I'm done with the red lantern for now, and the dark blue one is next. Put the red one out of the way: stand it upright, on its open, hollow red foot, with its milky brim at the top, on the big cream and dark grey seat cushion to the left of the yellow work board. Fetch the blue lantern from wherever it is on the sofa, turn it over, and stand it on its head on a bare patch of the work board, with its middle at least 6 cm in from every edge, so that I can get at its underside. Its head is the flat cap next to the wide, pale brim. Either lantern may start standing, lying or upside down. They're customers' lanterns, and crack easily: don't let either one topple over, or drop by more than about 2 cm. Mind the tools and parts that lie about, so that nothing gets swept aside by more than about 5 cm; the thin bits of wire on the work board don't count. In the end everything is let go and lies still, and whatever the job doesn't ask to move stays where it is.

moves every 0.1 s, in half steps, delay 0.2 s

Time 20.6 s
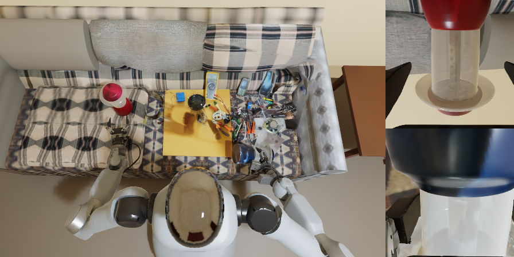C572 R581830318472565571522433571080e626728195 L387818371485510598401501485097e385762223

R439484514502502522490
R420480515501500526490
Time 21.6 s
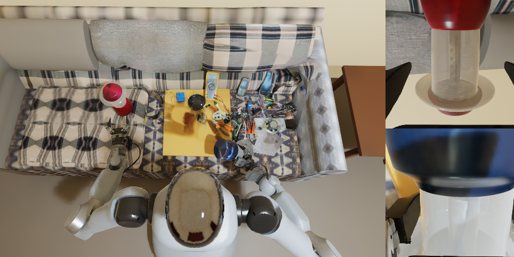C572 R554826322455554571543444570080e621741196 L387818371485510598401501485097e385762223

R453486515503500515490
R453486515503500515490
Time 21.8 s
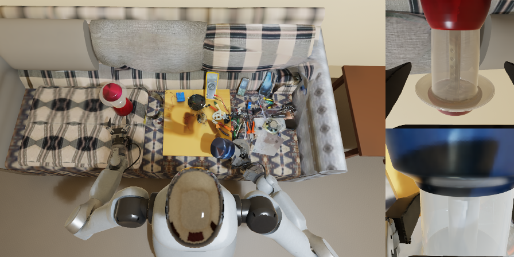C572 R546825323450550571548448571080e619745197 L387818371485510598401501485097e385762223

R439486519502500522490
R422484520500498528490
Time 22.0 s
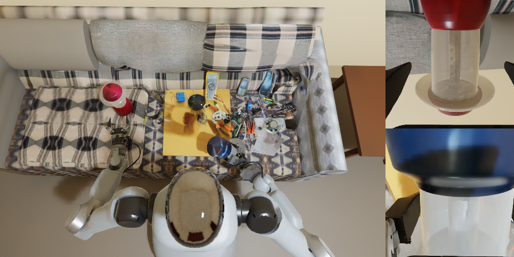C572 R543824324449548571551450570080e617748197 L387818371485510598401501485097e385762223

R453488515500498516490
R454488516501500514490
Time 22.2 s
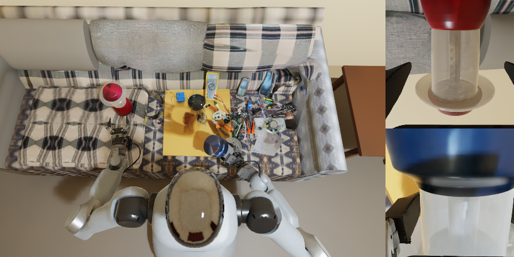C572 R535823325444543570555456571080e614752198 L387818371485510598401501485097e385762223

R440486521502500522490
R423484523500498528490
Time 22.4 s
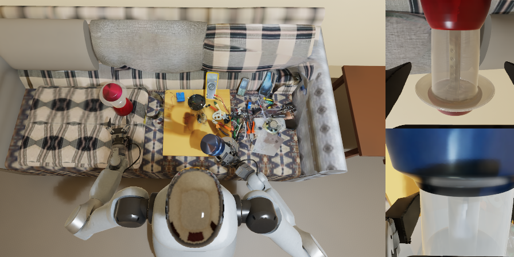C572 R531823326442542570556458571080e612756200 L387818371485510598401501485097e385762223

R453488517500498516490
R455490518501498514490
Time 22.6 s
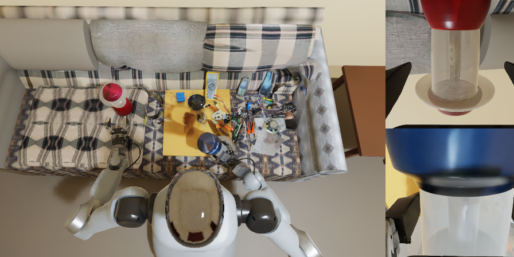C572 R524822328438536570560464572080e609760201 L387818371485510598401501485097e385762223

R442490522502498522490
R425486524500498528490
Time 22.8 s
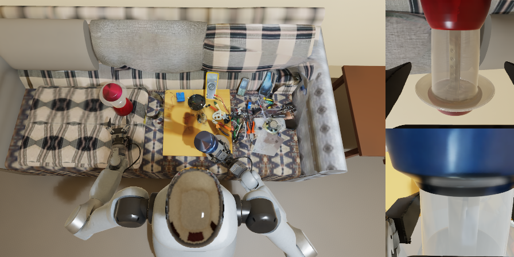C572 R520822329437535569561466572080e606764203 L387818371485510598401501485097e385762223

R453490517500500516490
R454490520502498517490
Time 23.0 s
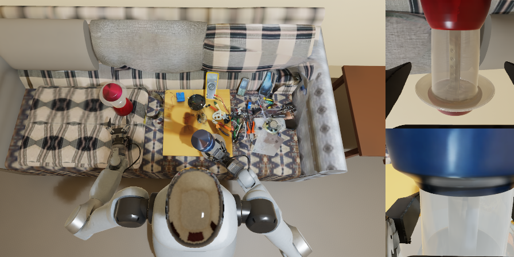C572 R513821331433529569563473573080e603767204 L387818371485510598401501485097e385762223

R441490527502496522490
R426488530501496526490
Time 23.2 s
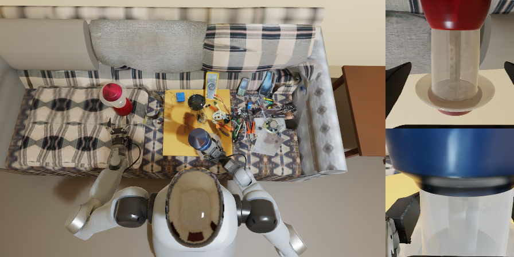C572 R507821333431524568564477573080e598772207 L387818371485510598401501485097e385762223

R455490518502498517490
R457494519502498517490
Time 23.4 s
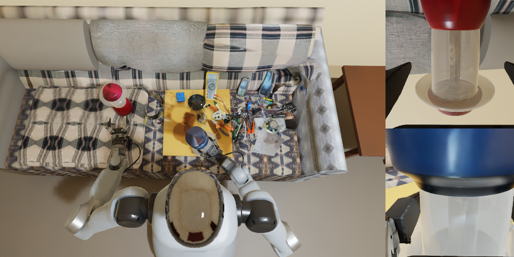C572 R501820335429519567565483574080e595775210 L387818371485510598401501485097e385762223

R445496529502498522490
R427494532501496526490
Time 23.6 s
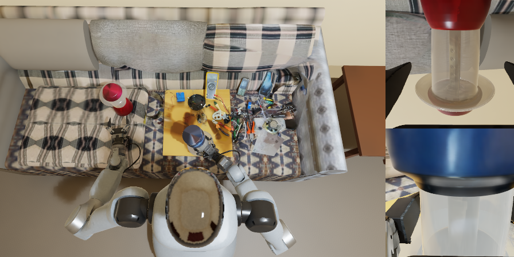C572 R498821336428517567565485574080e592777212 L387818371485510598401501485097e385762223

R456496521500496516490
R465502522502498513490
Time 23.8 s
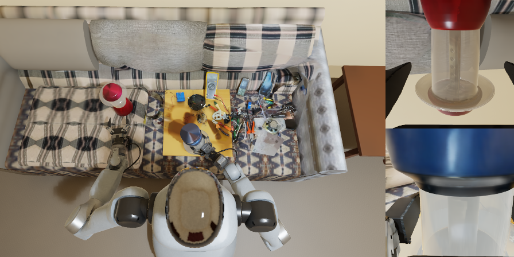C572 R491821339426510566566491575080e588780215 L387818371485510598401501485097e385762223

R460502526503498515490
R450502524502496517490
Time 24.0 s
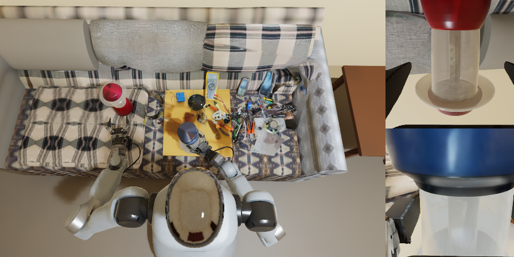C572 R487822342425506565565494576080e583783219 L387818371485510598401501485097e385762223

R463502521502496513490
R480498516502498508490e498508531
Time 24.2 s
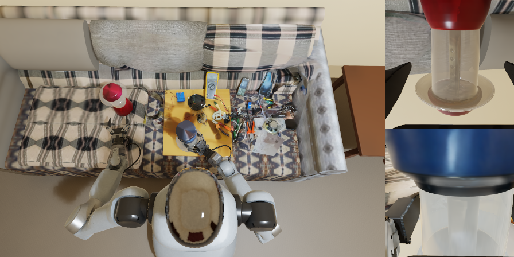C572 R483822343424503565564497576080e580785221 L387818371485510598401501485097e385762223

R489502512e508504527
R492508507
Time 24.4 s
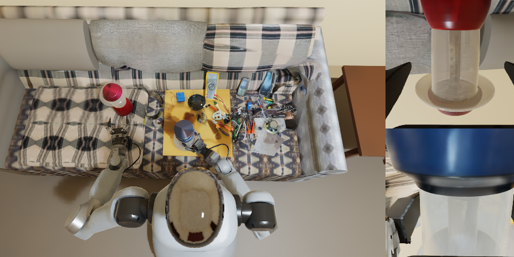C572 R481823344423501564564499577080e579786225 L387818371485510598401501485097e385762223

R493510505
R493504508
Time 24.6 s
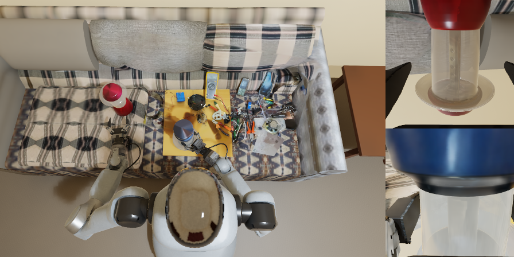C572 R480825345423501564564499577080e579786226 L387818371485510598401501485097e385762223

R492502509
R492502509e506502522
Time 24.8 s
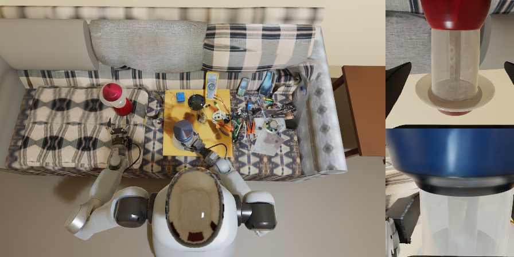C572 R480827345423501564564499577080e579787227 L387818371485510598401501485097e385762223

R492502507e510500524
R495498504
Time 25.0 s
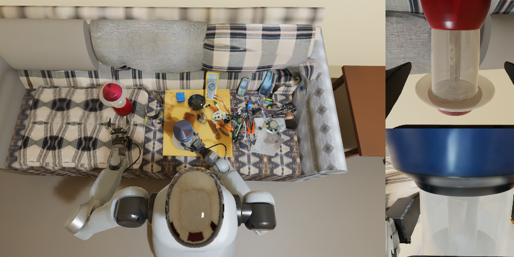C572 R479828345423501564564499577080e579787229 L387818371485510598401501485097e385762223

R497494505
R499490506
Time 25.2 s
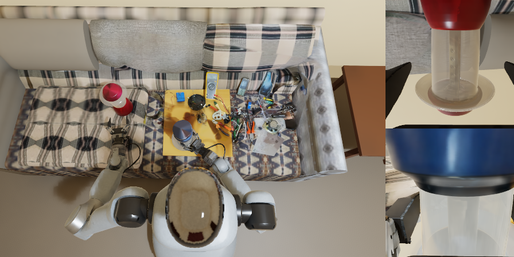C572 R478830345423501564564499577080e579787230 L387818371485510598401501485097e385762223

R499486506
R499486506
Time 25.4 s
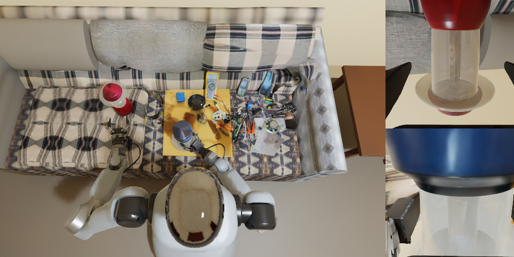C572 R479830345423501564564499577080e579787230 L387818371485510598401501485097e385762223

R499486506
R500490504
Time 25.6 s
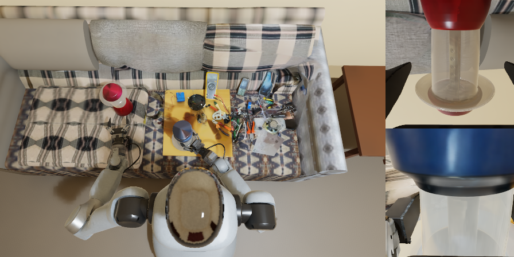C572 R479830345423501564564499577080e579787231 L387818371485510598401501485097e385762223

R499494502
R499496502
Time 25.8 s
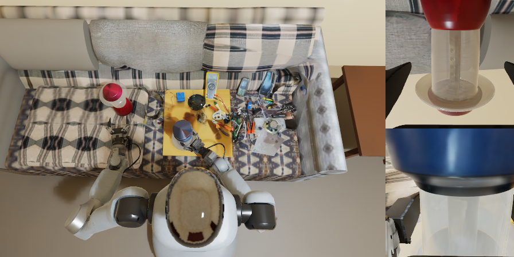C572 R479829346423500564564499577080e579787231 L387818371485510598401501485097e385762223

R499496502
hold
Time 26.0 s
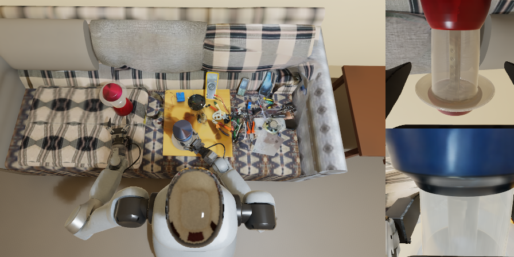C572 R479829346423500564564499577080e579787231 L387818371485510598401501485097e385762223

hold
hold
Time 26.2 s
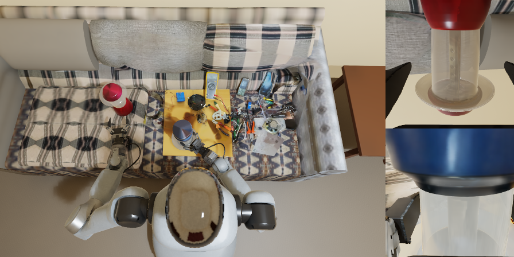C572 R479828346423500564564499577080e579787231 L387818371485510598401501485097e385762223

hold
R500506500
R500512500
R501514498
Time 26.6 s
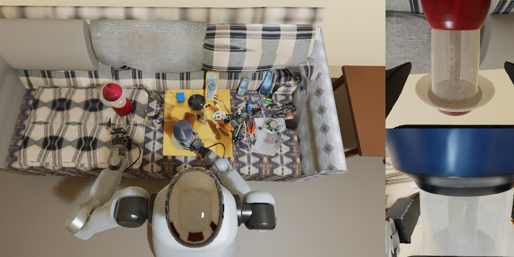C572 R478828346423499564564499577080e579787231 L387818371485510598401501485097e385762223

R501516498
R499518497
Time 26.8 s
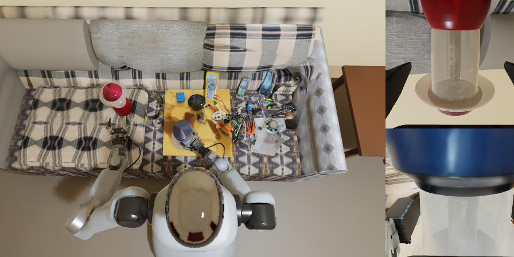C572 R479830346423499564564499577080e579787231 L387818371485510598401501485097e385762223

R499516497e508500514
R499516497e510498515
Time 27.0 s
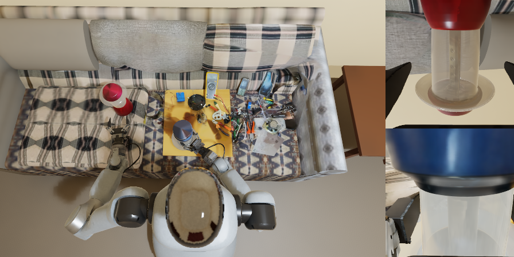C572 R479830346423499564564499577080e579787232 L387818371485510598401501485097e385762223

R501518498
R503518499
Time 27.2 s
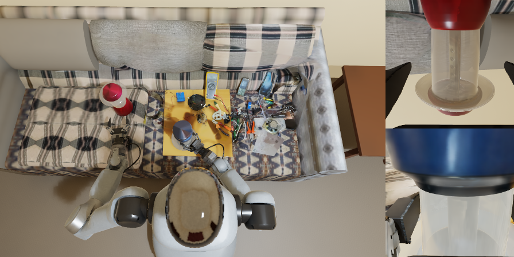C572 R478831346423499564564499577080e579787233 L387818371485510598401501485097e385762223

R503518499
R501522498
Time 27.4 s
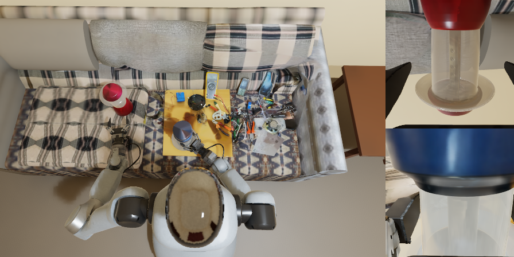C572 R478832346423499564564499577080e579787234 L387818371485510598401501485097e385762223

R502524497
R503530495
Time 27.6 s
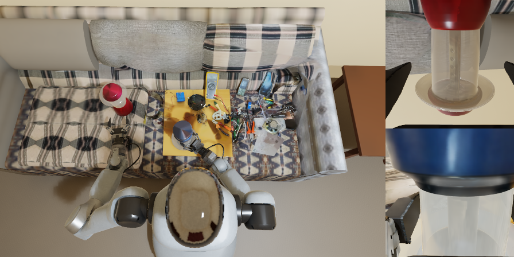C572 R478832347423497564564499577080e579788235 L387818371485510598401501485097e385762223

R500500500500500500490
hold
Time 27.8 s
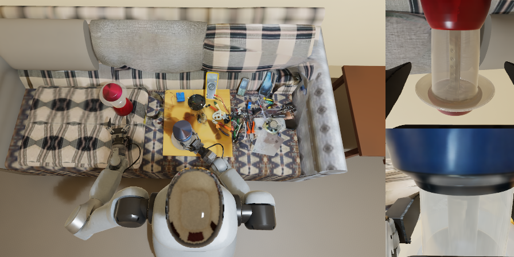C572 R478832347423496564564498577080e578788235 L387818371485510598401501485097e385762223

hold
R503506499
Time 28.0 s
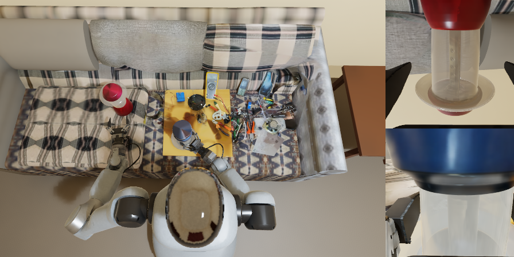C572 R477832347423496564564499577080e578788235 L387818371485510598401501485097e385762223

R504508497
R503506499
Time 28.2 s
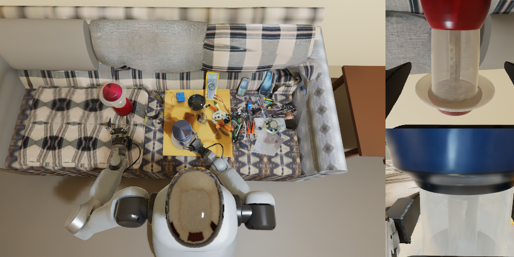C572 R477832347423497564564499577080e578788235 L387818371485510598401501485097e385762223

R503504499
R502502501500500500519
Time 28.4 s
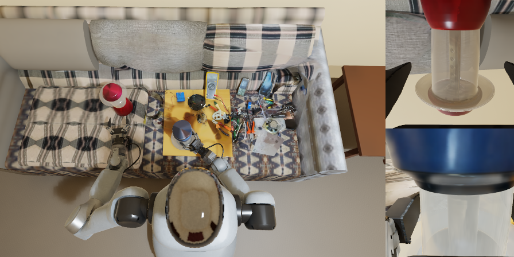C572 R478832347423497564564499577080e578788235 L387818371485510598401501485097e385762223

R502502501500500500519
R500502500500500500517
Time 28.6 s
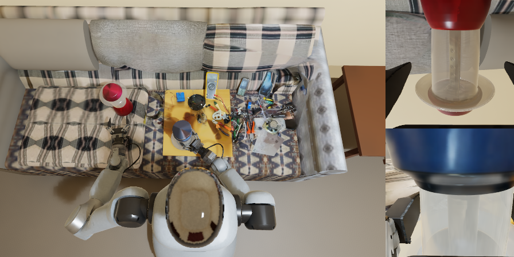C572 R478832347423497564564499577081e578788235 L387818371485510598401501485097e385762223

R499506497500500500506
R499506497
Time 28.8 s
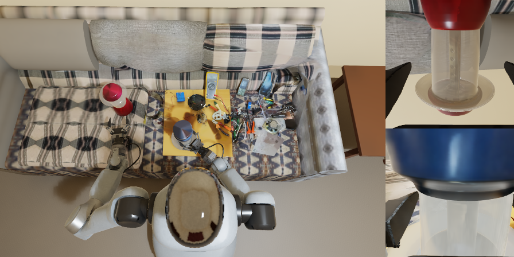C572 R478831347423496564564498577098e578788235 L387818371485510598401501485097e385762223

R499506497
hold
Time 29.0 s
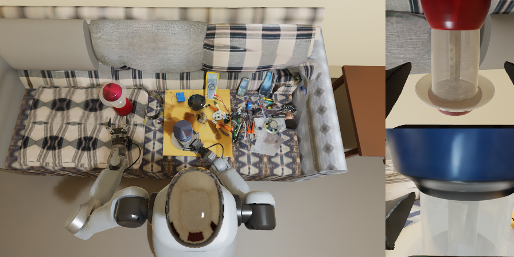C572 R478832347423496564564498577098e578788235 L387818371485510598401501485097e385762223

R518502485
R536502468
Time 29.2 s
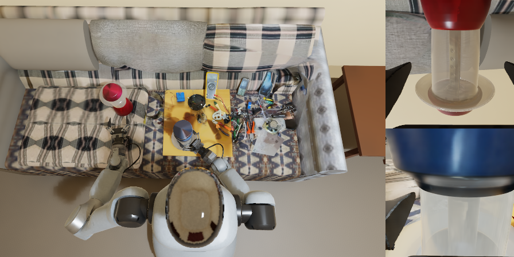C572 R478832347423496564564498577098e578788235 L387818371485510598401501485097e385762223

R555508455
R557506452
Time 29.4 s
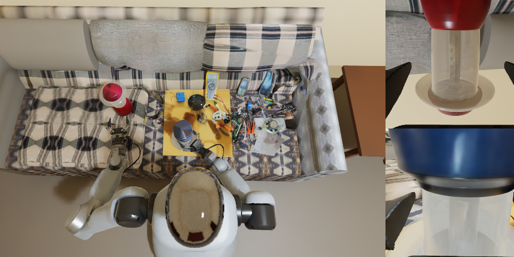C572 R481832344423496564564498577098e580787233 L387818371485510598401501485097e385762223

R545502461
R543498464
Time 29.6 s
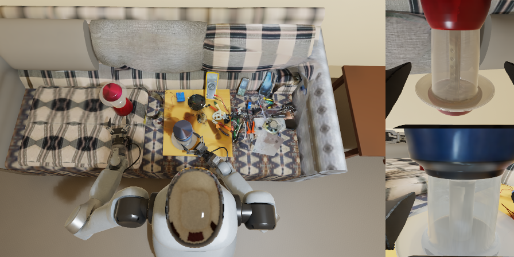C572 R487833340423496564564498577098e584785229 L387818371485510598401501485097e385762223

R542494466
R541496468
